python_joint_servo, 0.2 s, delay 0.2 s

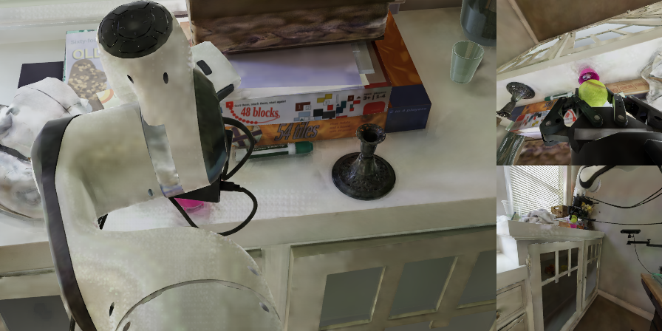R joints -9 13 -1 -91 -10 127 22, 713 -151 77, 33 -18 -93, 47 88 0, 64. Camera 88 -14 770, 63 -23 -74, -34 -94 0
arm.servo_j([-0.162, 0.230, -0.013, -1.592, -0.166, 2.210, 0.392])
arm.gripper.move(0.064)

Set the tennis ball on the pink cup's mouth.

arm.servo_j([-0.164, 0.234, -0.012, -1.596, -0.165, 2.217, 0.391])
arm.gripper.move(0.024)
